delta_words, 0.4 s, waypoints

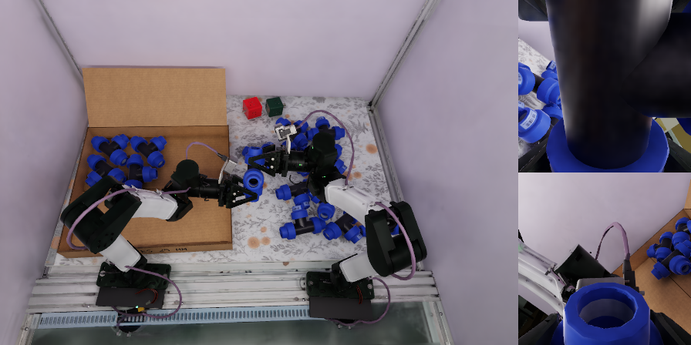R 35 712 452, -100 1 5, 4 68 73, 55. L 39 782 384, 100 0 -7, -5 -70 -71, 55. Camera 989, 6 87 50, 100 -7 0

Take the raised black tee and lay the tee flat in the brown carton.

R right 0 tipaway 0 close 9 L right 0 tipaway 0 close 15
